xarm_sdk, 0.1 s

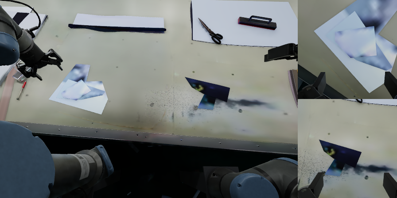R 376 -392 409, 47 -2 -88, 1 -100 3, 88. L 447 444 216, 0 0 -100, 58 -81 0, 87. Camera 72 0 757, 43 1 -90, 1 -100 -1
right.set_servo_cartesian([375.7, -392.1, 409.4, 177.9, -28.3, 1.7])
right.set_gripper_position(850)
left.set_servo_cartesian([446.9, 443.6, 216.2, 179.9, 0.0, 35.6])
left.set_gripper_position(848)

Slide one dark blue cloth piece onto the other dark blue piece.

left.set_servo_cartesian([444.5, 422.3, 270.2, 180.0, -0.1, 35.6])
left.set_gripper_position(847)
